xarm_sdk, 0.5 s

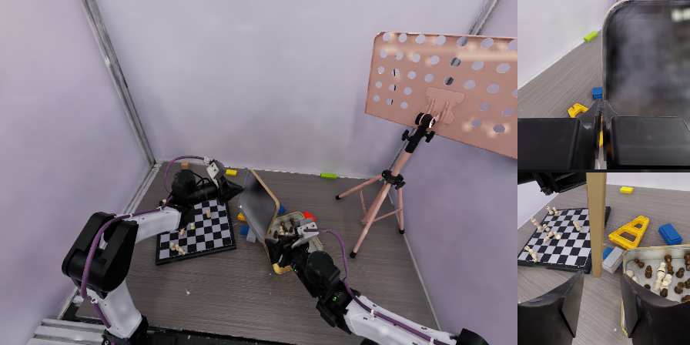R 276 -52 185, 82 57 -9, 53 -81 -25, 45. L 444 77 208, 53 -85 -2, -84 -53 4, 2. Camera -89 -22 828, 71 5 -71, 9 -100 3
right.set_servo_cartesian([275.8, -52.3, 184.6, -110.1, -74.8, -35.8])
right.set_gripper_position(441)
left.set_servo_cartesian([444.5, 77.2, 207.8, 120.3, -87.4, 2.0])
left.set_gripper_position(18)

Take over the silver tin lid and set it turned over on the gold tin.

right.set_servo_cartesian([297.4, -36.5, 209.4, -97.0, -74.6, -48.2])
right.set_gripper_position(446)
left.set_servo_cartesian([443.7, 78.0, 208.4, 123.4, -87.5, -0.9])
left.set_gripper_position(0)
